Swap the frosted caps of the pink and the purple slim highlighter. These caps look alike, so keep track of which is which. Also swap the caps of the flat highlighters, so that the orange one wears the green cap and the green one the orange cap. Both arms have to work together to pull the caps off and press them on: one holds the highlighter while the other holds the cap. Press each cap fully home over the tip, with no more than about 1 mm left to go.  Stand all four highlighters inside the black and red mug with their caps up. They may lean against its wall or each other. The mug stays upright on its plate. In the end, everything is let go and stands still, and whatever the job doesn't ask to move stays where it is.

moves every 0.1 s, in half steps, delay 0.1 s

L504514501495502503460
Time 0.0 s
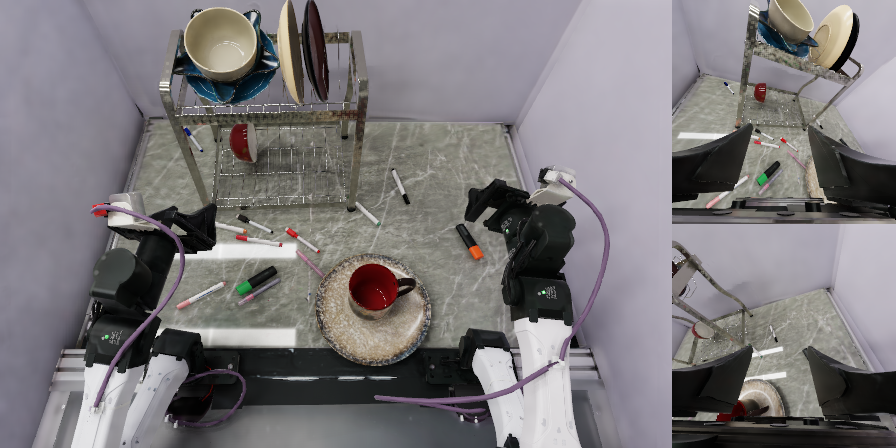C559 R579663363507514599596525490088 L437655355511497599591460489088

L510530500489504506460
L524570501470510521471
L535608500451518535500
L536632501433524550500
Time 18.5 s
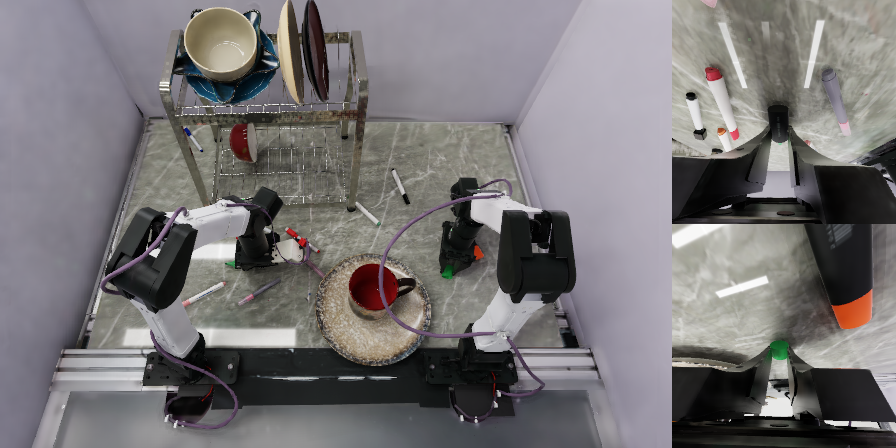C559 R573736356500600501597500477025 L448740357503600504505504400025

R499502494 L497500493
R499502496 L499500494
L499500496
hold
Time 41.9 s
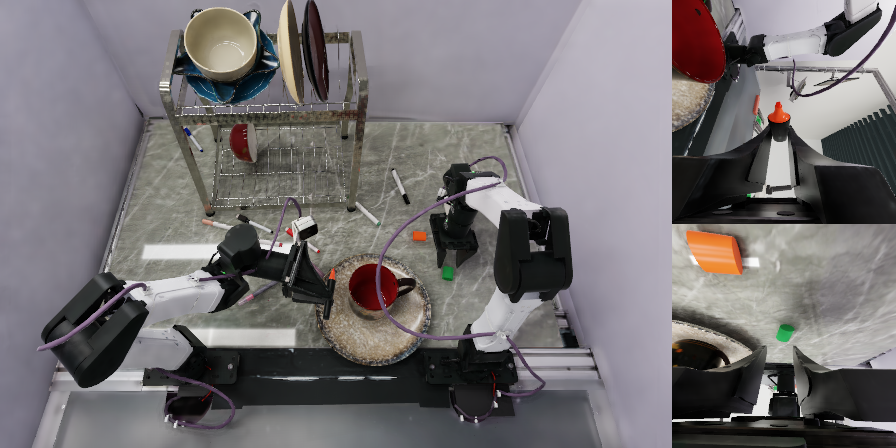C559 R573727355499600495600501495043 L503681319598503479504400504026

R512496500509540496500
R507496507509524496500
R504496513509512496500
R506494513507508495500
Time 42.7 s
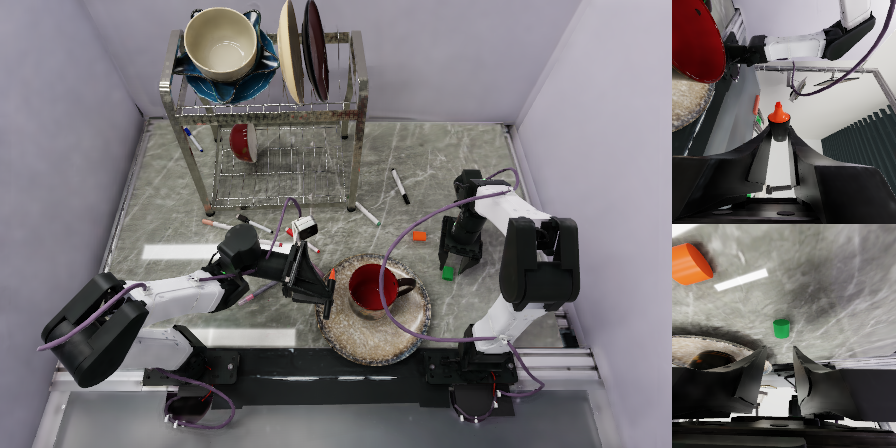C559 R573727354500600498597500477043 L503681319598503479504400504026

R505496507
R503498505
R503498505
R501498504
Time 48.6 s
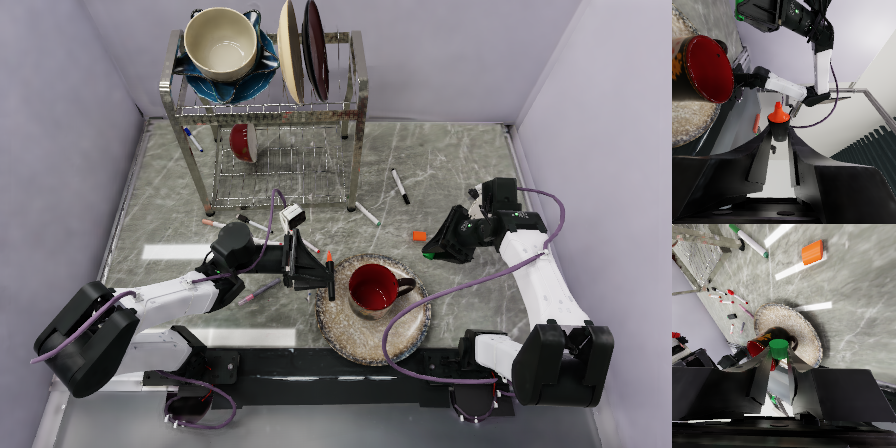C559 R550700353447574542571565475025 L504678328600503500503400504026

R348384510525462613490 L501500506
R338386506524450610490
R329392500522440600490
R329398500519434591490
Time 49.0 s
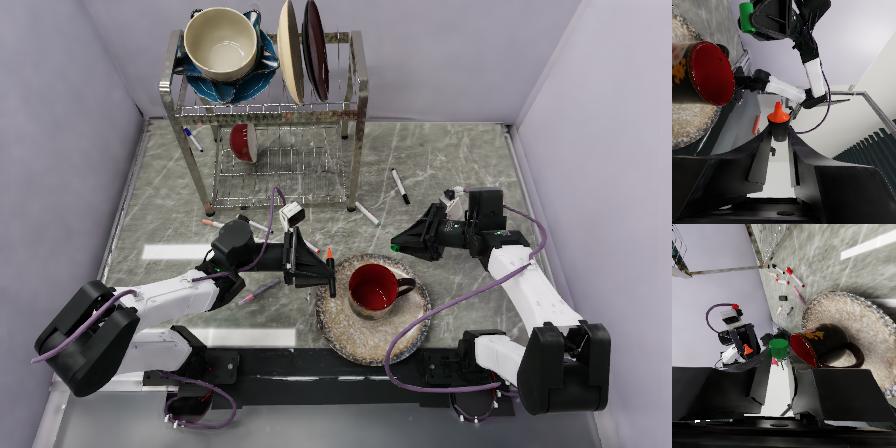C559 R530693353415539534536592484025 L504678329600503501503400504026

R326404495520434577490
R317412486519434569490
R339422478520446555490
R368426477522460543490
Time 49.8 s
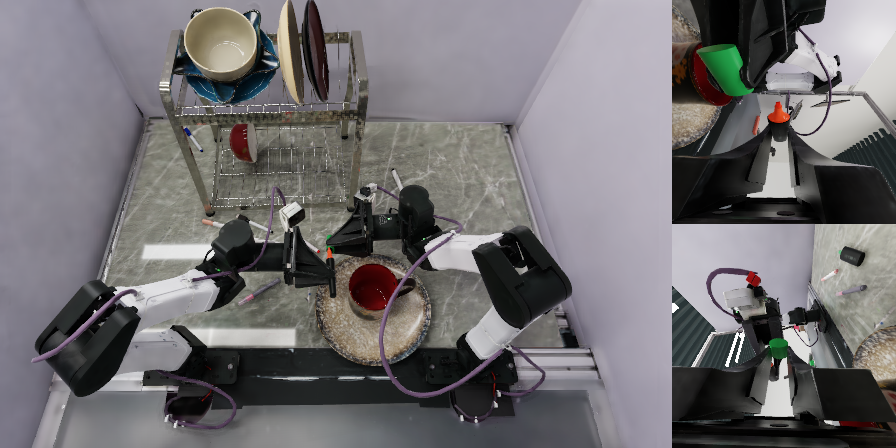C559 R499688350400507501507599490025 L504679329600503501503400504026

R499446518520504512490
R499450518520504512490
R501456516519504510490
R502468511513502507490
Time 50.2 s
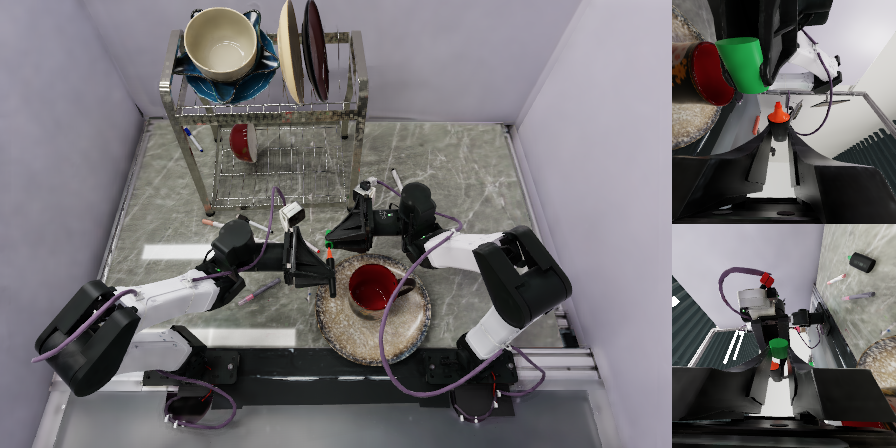C559 R498684351400503502503600495025 L504679329600503501503400504026

R503482505507502503490
R500494502
hold
R500506500
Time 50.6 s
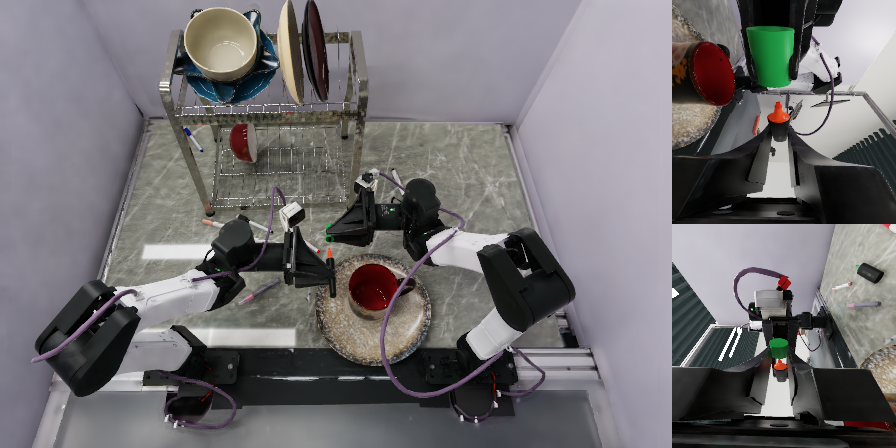C559 R499681352400501502501600499025 L504679329600503501503400504026

R500506500
R500506500
R500506500
R500506500
R500506500
R500506500
R500506500
R500506500
R500506500
R500506500
R500506500
R500506500
R500504500
R498500491
R497496483
R497496471
R501494464
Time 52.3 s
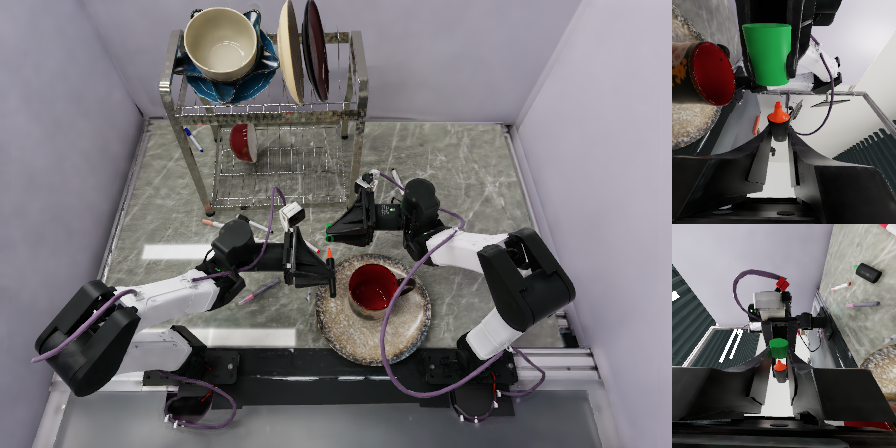C559 R499681352400502504502600498025 L504679329600503501503400504025

R501498453
R499502451
R499504453 L499500508
R500504457 L499500518
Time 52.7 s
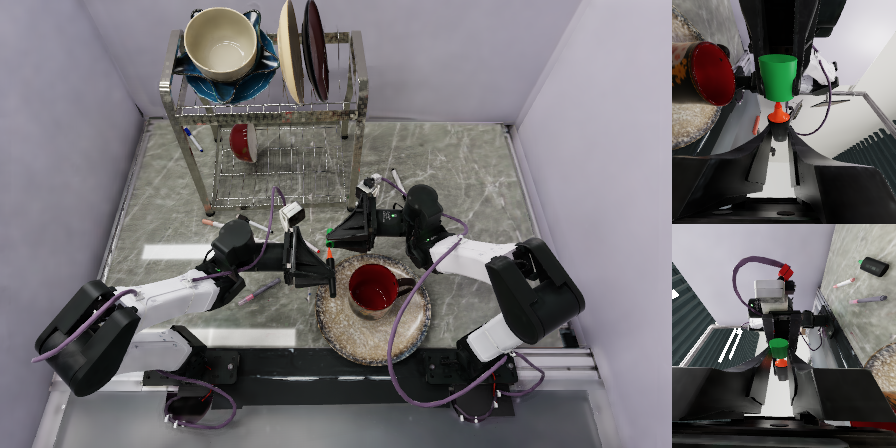C559 R499680347400502504501600499025 L504679330600503501503400504025

R502504447498488500490 L497498536500490500490
R505504440498480500490 L495494548502482498490
R505504444498478500490 L495496538502482500490
R507504432498470500490 L495496550502476500490
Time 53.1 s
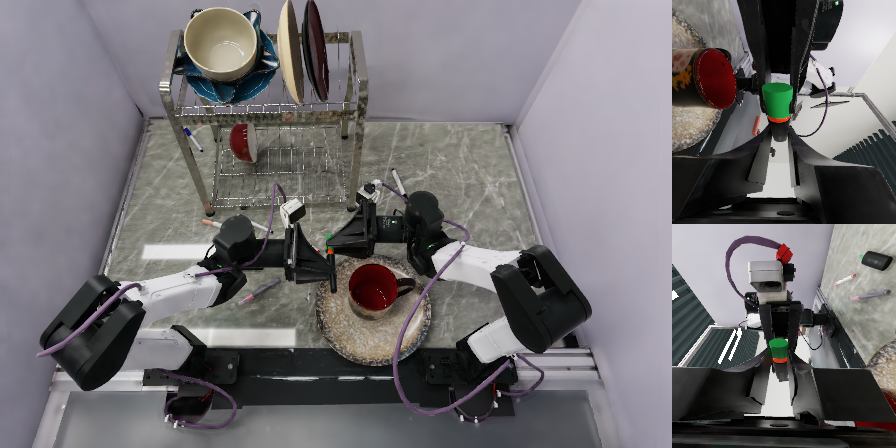C559 R499681344400502504502600499025 L504679332600504502503400505025

R510504425498466500490 L493496560502470500490
R510504416498462500490 L493496570502466500490
R510506416498462500490 L493496568502466500490
R511506410498458500490 L492498576502462500490
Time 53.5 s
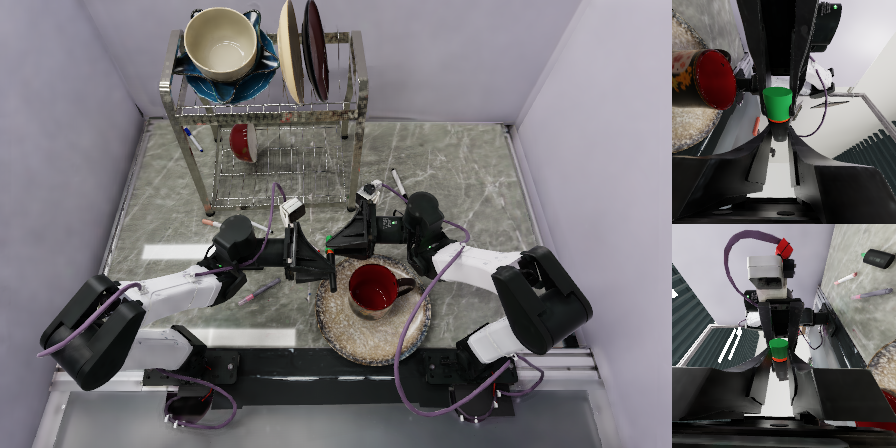C559 R499680344400502504502600499025 L504678332600503501503400504025

R512506405498454500490 L491496582502458500490
R513506399498452500490 L491496588502456500490
R514506393498448500490 L490494594502452500490
R513506387498446500490 L489494600502450500490
R514504383498444500490 L490494604502446500490
R514504383498444500490 L488494604502448500490
R514504385498444500490 L488492604502448500490
R514506385498444500490 L488494604502448500490
R514506385498444500490 L488494604502446500490
R514506385498444500490 L488494604502446500490
R514506385498444500490 L488494604502446500490
R514506385498444500490 L488494604502446500490
R514506385498444500490 L488494604502446500490
R517506379498440500490 L487494610502444500490
R518506373498438500490 L486492615502440500490
R518506371498436500490 L485492619502438500490
R519506365498432500490 L484492625502436498490
R521506359498430500490 L483492631502432498490
R523506356498428500490 L483492633502432498490
R523506358498428500490 L483490633502432498490
R521504357498428500490 L483490631504432499490
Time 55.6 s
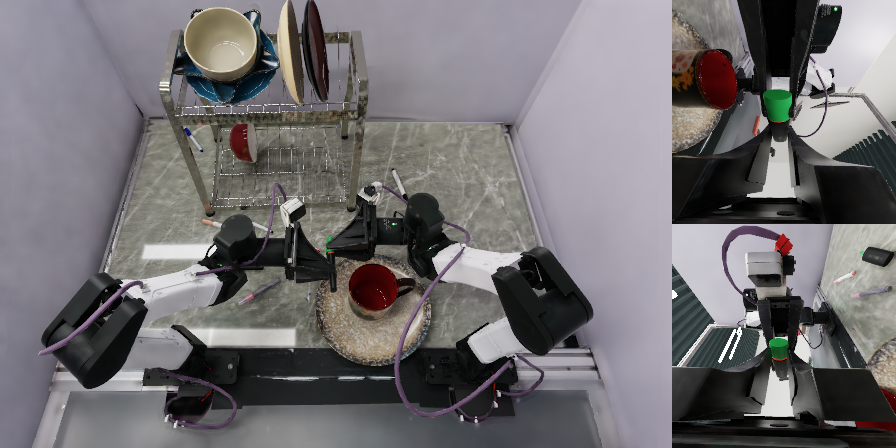C559 R499681343400502503502600498025 L504679333600504502504400505025

R522502364500430500490 L482488629504432499490
R522502364500430500490 L482488629504432499490
R522502364500430500490 L482488629504432499490
R522502364500430500490 L482488627504432499490
R522502364500430500490 L482488629504432499490
R522502364500430500490 L482488629504432499490
R515500399500448500490 L487490591502450498490
R510500435500468500490 L492492555502468498490
R504498468502484500490 L494494521502486498490
R498496502502502500490 L498496487502504500490
L498496489502502500527
R498496498 L498496491502502500527
R499496496 L498494491502502498526
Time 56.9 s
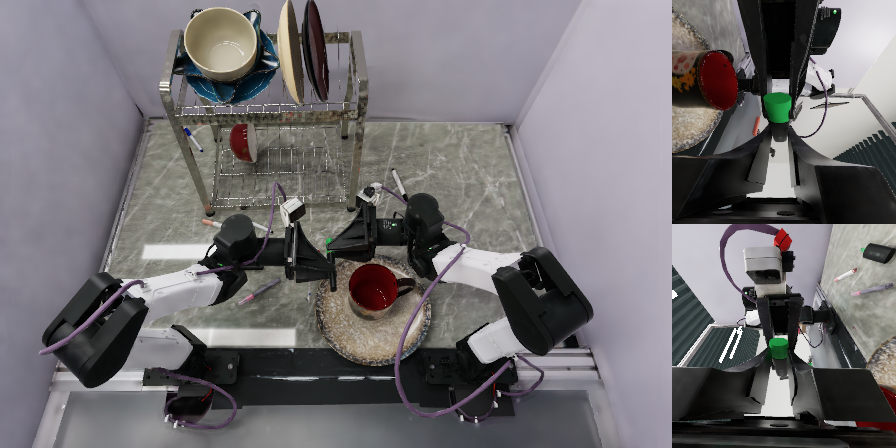C559 R499681343400503503503600497025 L504679333600504502504400505049

R499494496 L498496491
R499494496 L497496493
R499494496 L497496493
R499494496 L497496493
R515494495 L483496495
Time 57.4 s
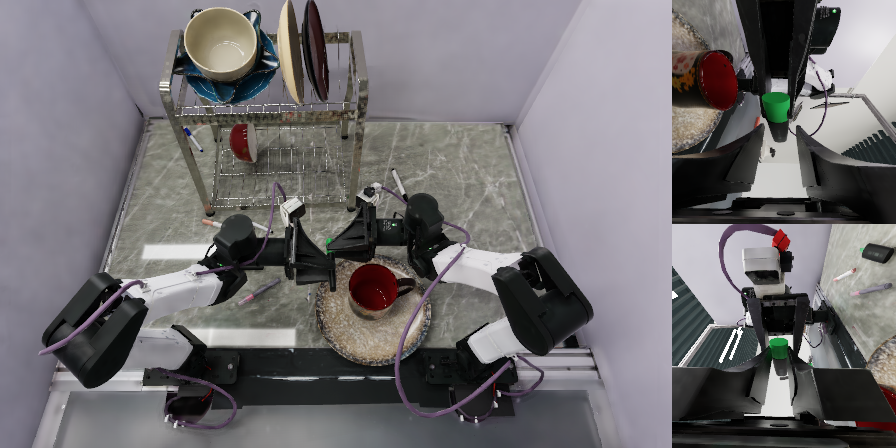C559 R499681343400503503503600498025 L504679333600504502504400505051

R532494494 L469500494
R549492487527510497490 L430518505484486511500
R563496479551520489490 L400542514467474522500
R562502473575526480490 L387568525445458534500
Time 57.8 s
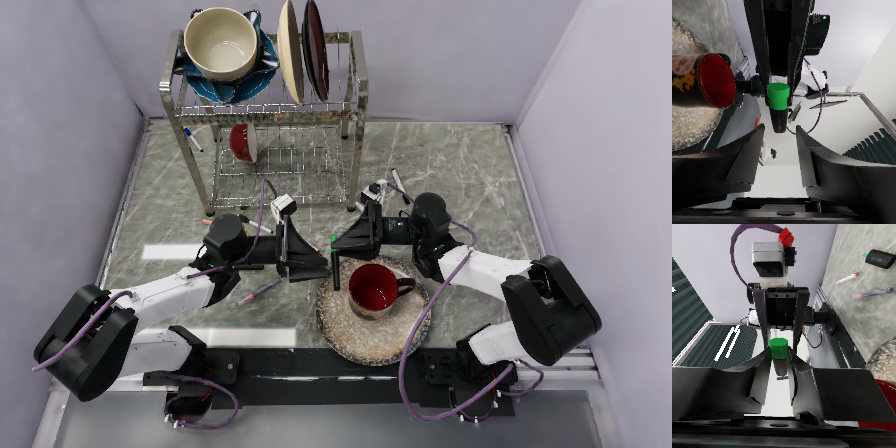C559 R504677341400501507501600510025 L496676335599503509503400505051

R552508475587532470490 L395590529429452543500
R541528487589534458490 L410616532413448551500
R535548497585538447490 L418630533404442555500
R531554500585536439490 L422620534406438557500
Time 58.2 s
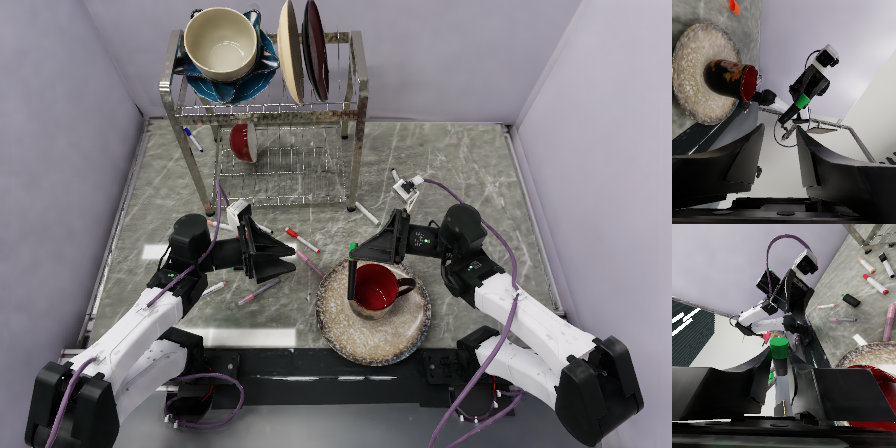C559 R511672335403502523515582555025 L481684343591525532514407534051

R532544502590532434490 L421612532412436559500
R538534505593530430490 L417608529413436561500
R544532506593530426490 L413608528415436563500
R557534499585526429490 L409610530412436565500
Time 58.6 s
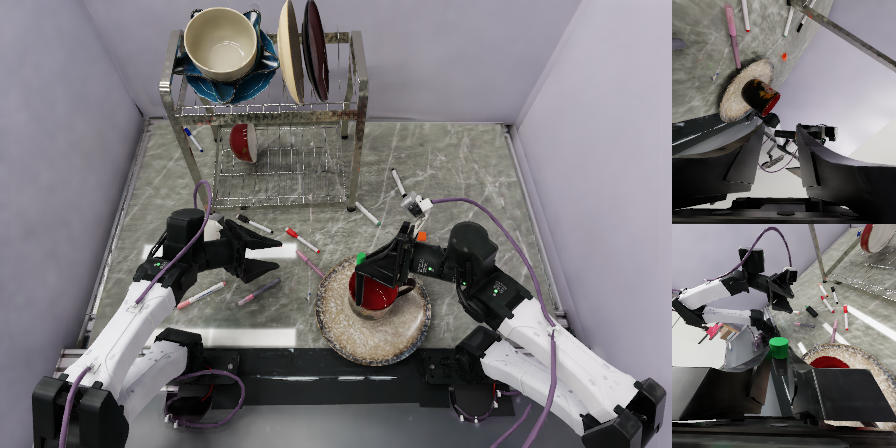C559 R515673330408512536538542582025 L470696351569559542520429568051

R571534493576526431490 L403608526412434567500
R574536498552524449490 L397608525412436569500
R571530499531520465490 L392608524413438571500
R551520512514518480490 L392616520418444570500
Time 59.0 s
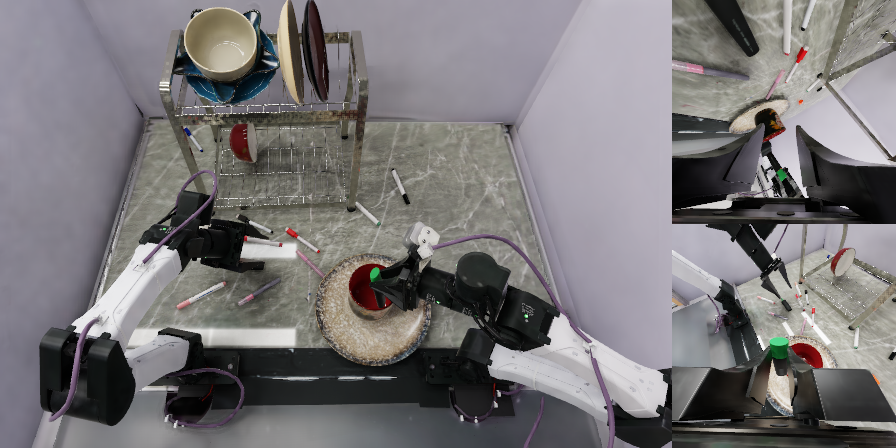C559 R523676325413520545547504588025 L458710359536589529513465593051

R530516516505514487490 L394622512420448566500
R510512512500510492490 L417608496437462553500
R502506511499506496490 L438586482452472540500
R500500510 L460550474470482527500
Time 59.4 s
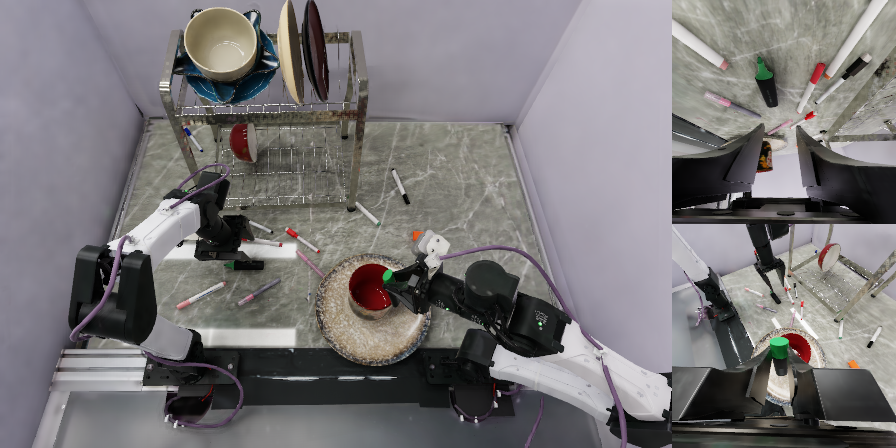C559 R527679326417524551552499585025 L447727364509599505500495600051

R497498507 L474524475481488517500
R497498506 L482514476484492511500
R495498503 L484512475484494509500
R497494504 L487512473484494509500
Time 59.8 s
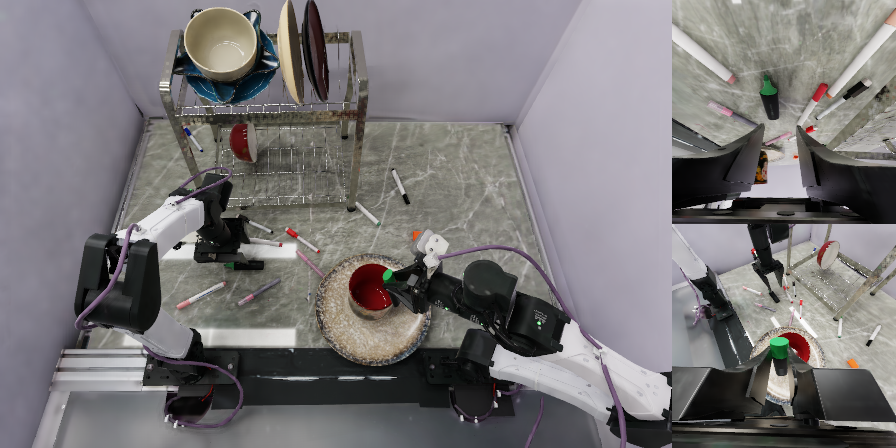C559 R527679326417525551552499585025 L445729364505600504496496600051

R498492502 L487512473484496509500
R500490502 L488512475484496507500
R498490500 L492510480487498504500
R498492500 L496504487491498502500
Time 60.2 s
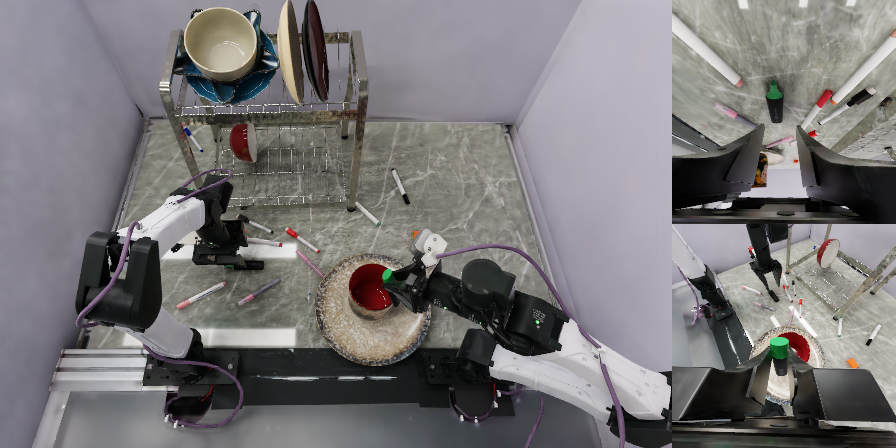C559 R527679326418525551553499585025 L443731362501600499494502600051

R498494500 L499500494
R498496500
hold
hold
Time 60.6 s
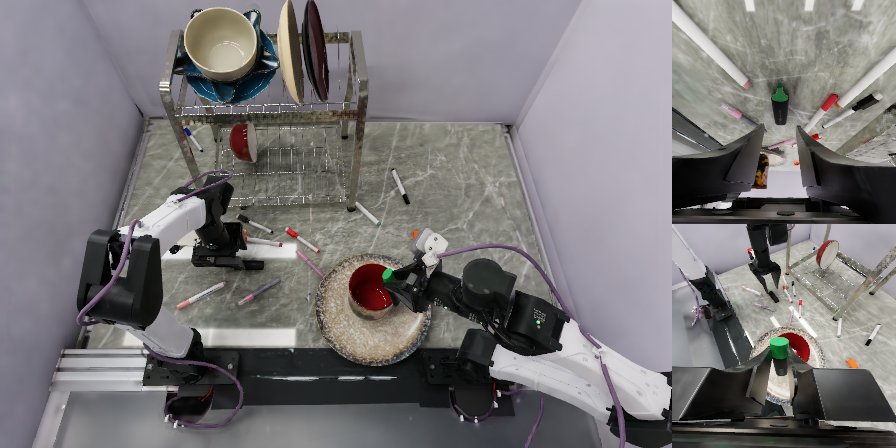C559 R527679326418525551553499585025 L443731361501600497494503600051

hold
hold
R492500509
R486502518500502500490
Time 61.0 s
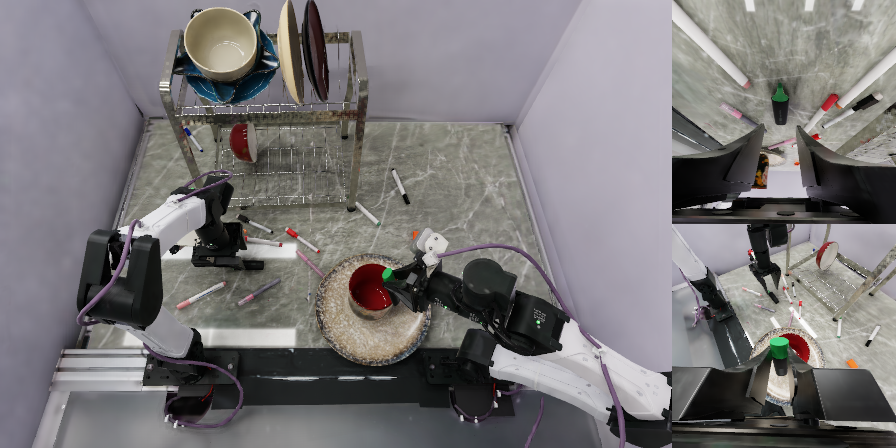C559 R527678327418524551553499585025 L443731361501600497494503600051

R470508541
R453516556500504498490
R456514551
R457534543502500500490
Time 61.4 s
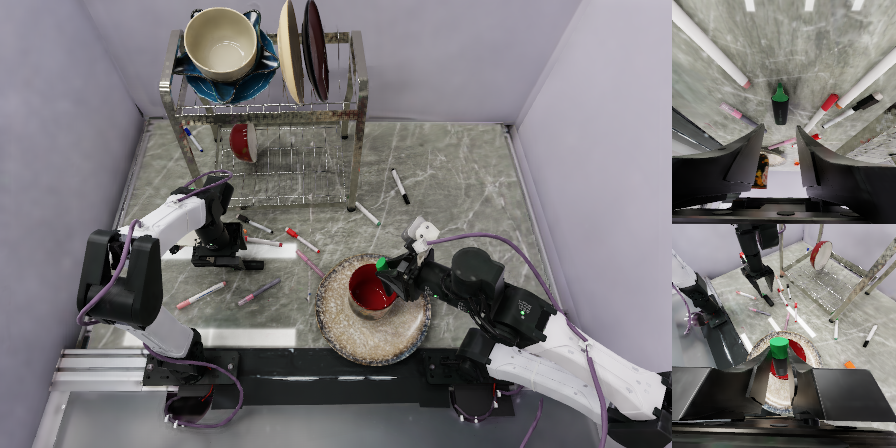C559 R522680335421526555558500582025 L443731361501600497494503600051

R465550536504500503490
R474554528
R484582517502502498490
R493592505
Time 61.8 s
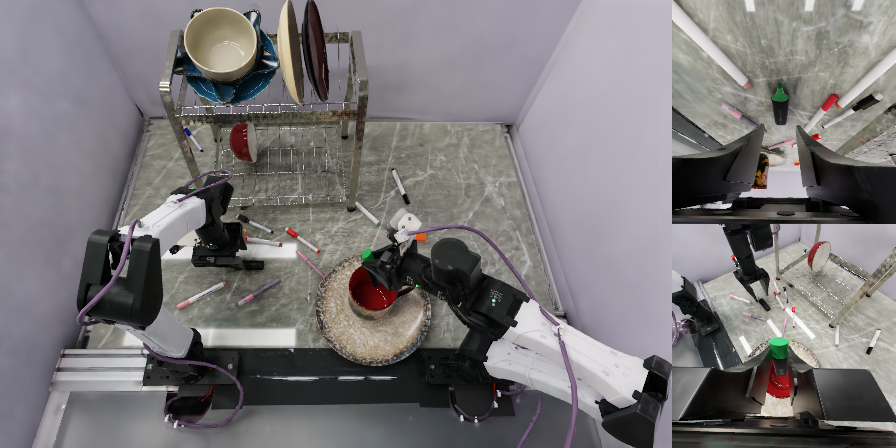C559 R517685340421525556558500581025 L443731361501600497494504600051

R500592500
R502586500
R502566500
R502554500
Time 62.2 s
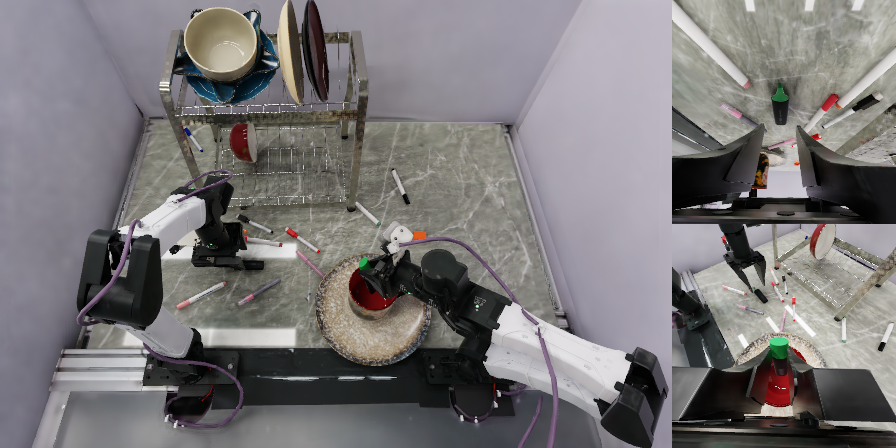C559 R517697340421524556558500581025 L443731361501600496494504600051

R502552498
R505548497
R505544497
R507544495
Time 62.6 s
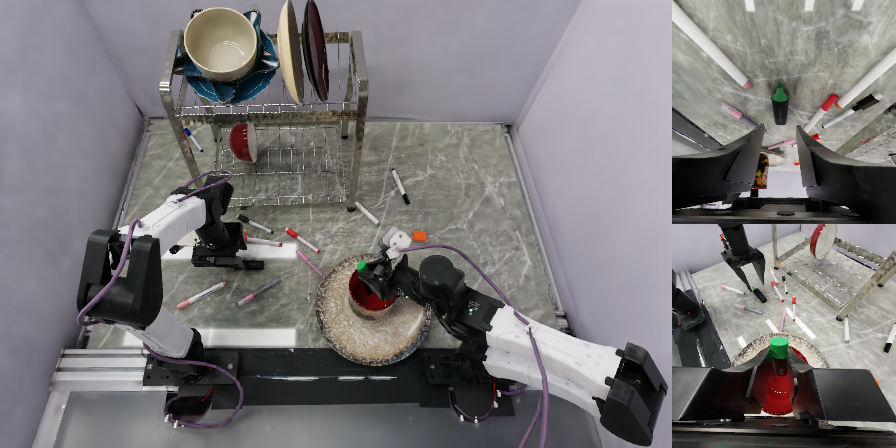C559 R517700340421522557558500581025 L443731361501600497494503600051

R507548495
R509552494
R509548494497500493490
R509544494497500493490
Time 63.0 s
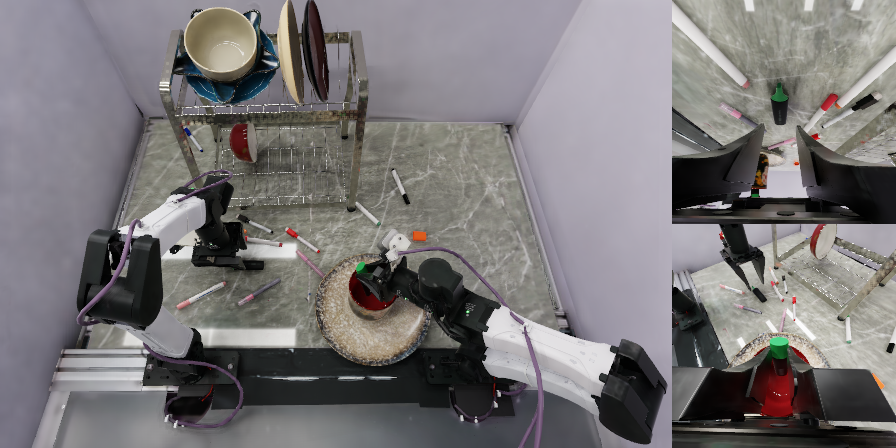C559 R517703340421522557558500581025 L443731361501600497494503600051

R509540494
R509540494
R512540492497500493490
R512538492497500493490
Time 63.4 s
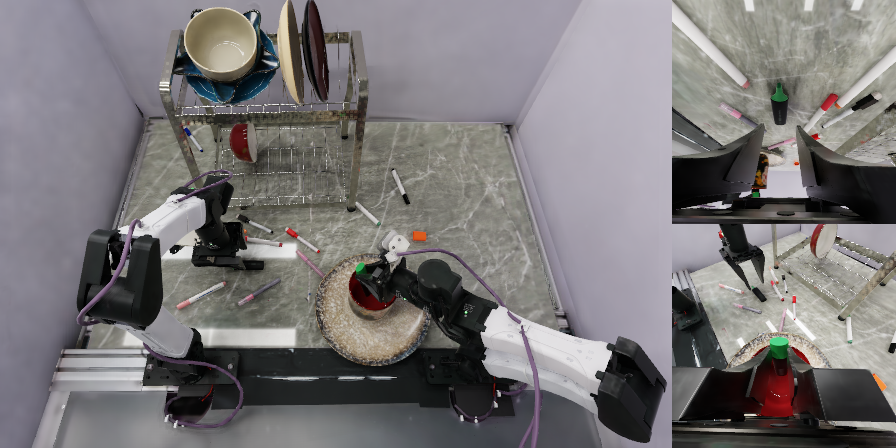C559 R516703341420521557558500581025 L443731361501600497494503600051

R512536492497500493490
R512536492497500493490
R510532492497500493490
R507518495
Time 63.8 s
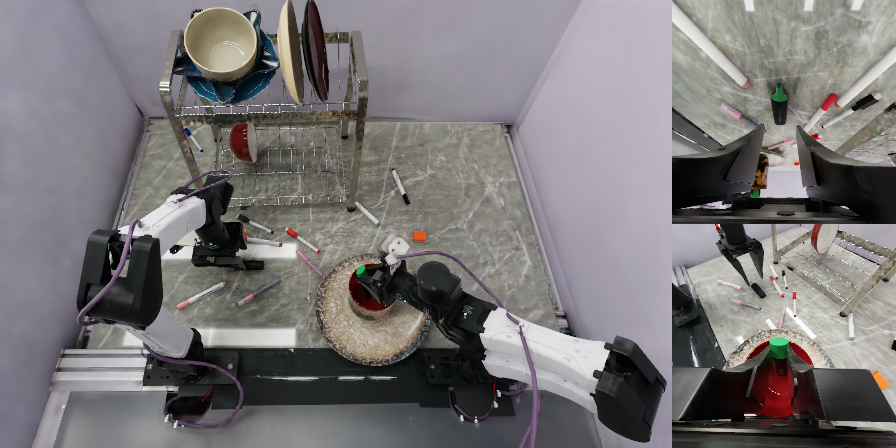C559 R517707340421524556558500581025 L443731361501600497494503600051

R502506498
hold
hold
R500502500500500500514
R500502498500500500512
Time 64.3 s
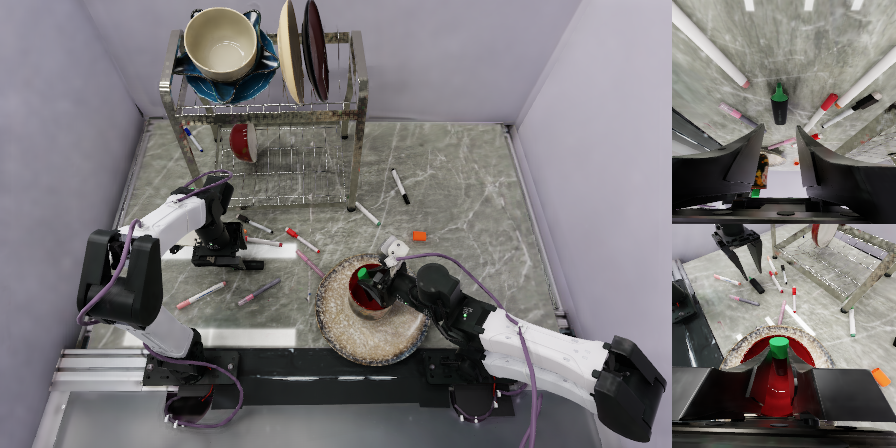C559 R518708340421525557558499581025 L443731361501600497494503600051

R498502498500500500511
hold
hold
hold
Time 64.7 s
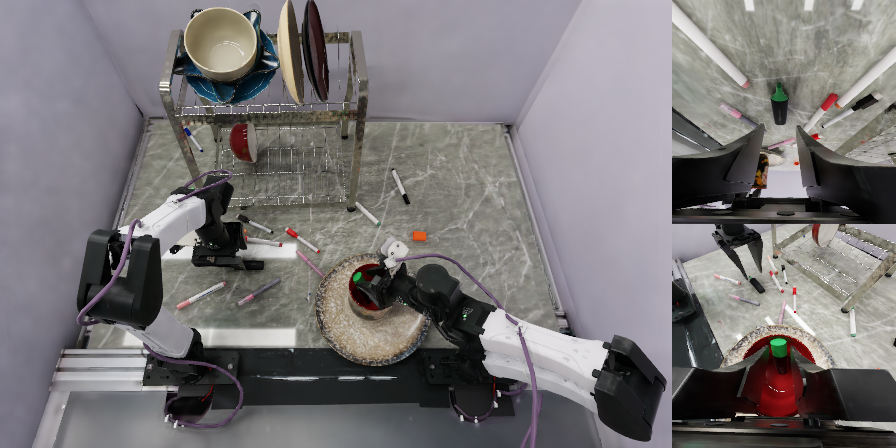C559 R518708339421525556558499581036 L443731361501600497494503600051

R502482502
R502468502
R521442520488508500511
R539416542476516497511
R559434564451532499509
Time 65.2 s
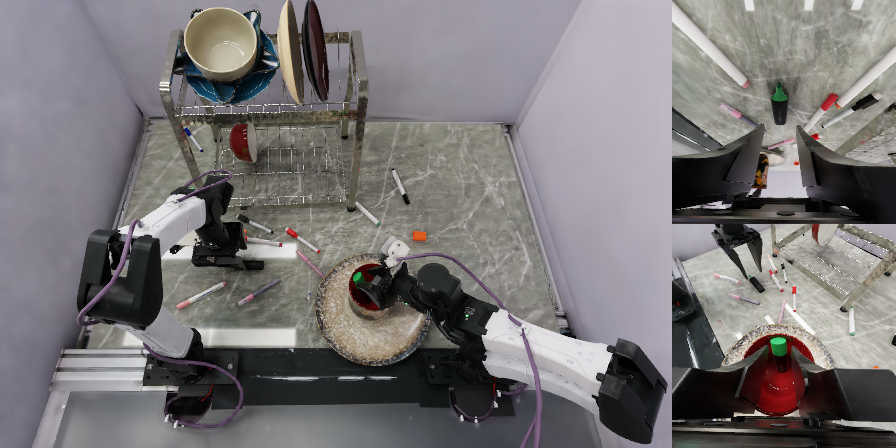C559 R520703342423526559561500579046 L443731361501600497494503600051

R572480569429544499500
R570540548408550501500
R565574535398554503500
R558562527400562510500
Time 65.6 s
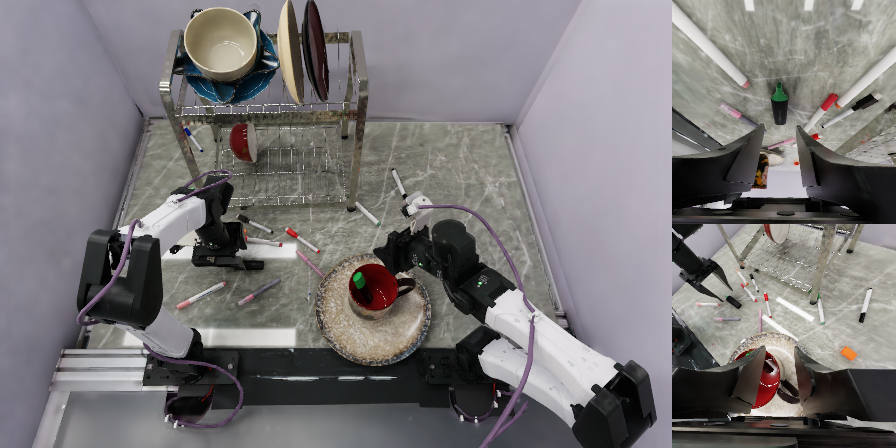C559 R531701355442546568581521555047 L443731361501600497494503600051

R554538529410570515500
R553522532417578519500
R553518534421584518500
R555524533424588516500
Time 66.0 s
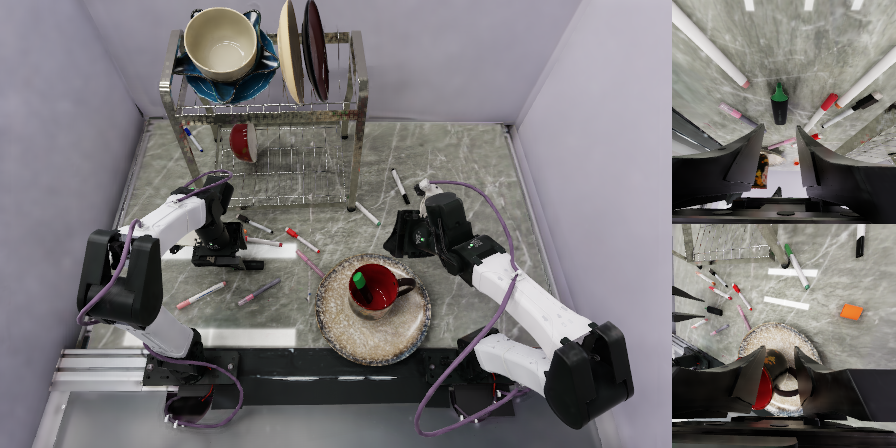C559 R538707361461570560591540512047 L443731361501600497494503600051

R557526533426592514500
R559524532428596513500
R561522534431600511500
R561522534433602510500
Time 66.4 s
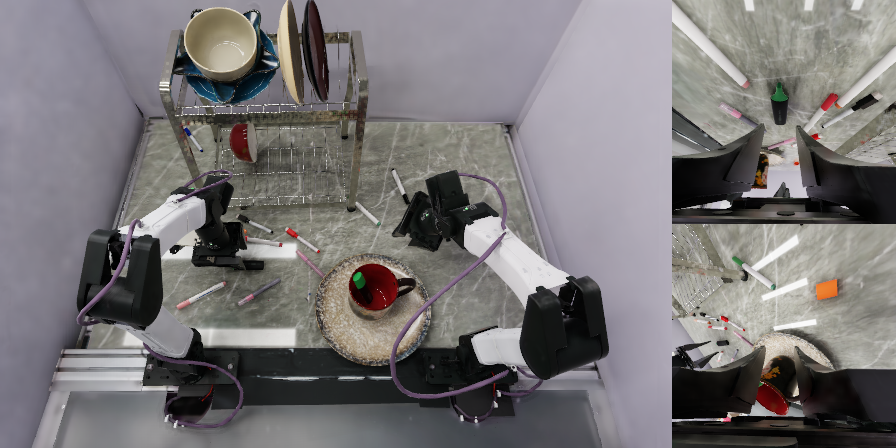C559 R544712369480586546583540460047 L443731361501600497494503600051

R563524532435604508500
R566530529436606506500
R568532529436608504500
R566542527438604503500
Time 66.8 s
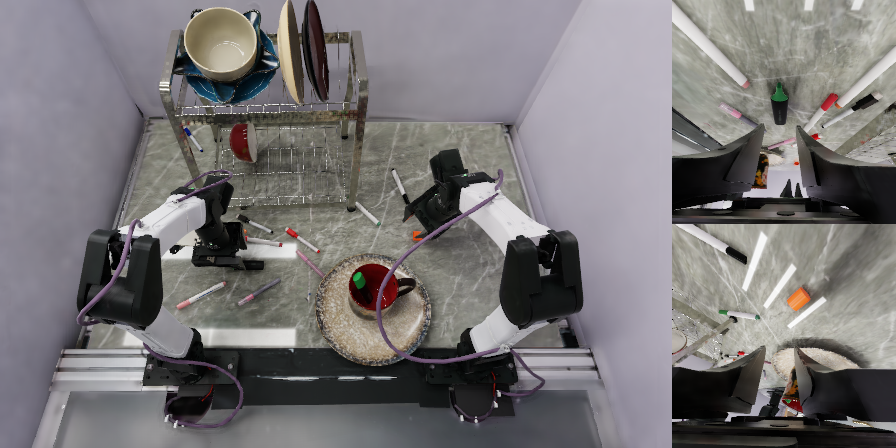C559 R551717378495596527552525418047 L443731361501600497494503600051

R565550524441602501500
R548550507451584499500
R534544492460566498500
R520520481472542497500
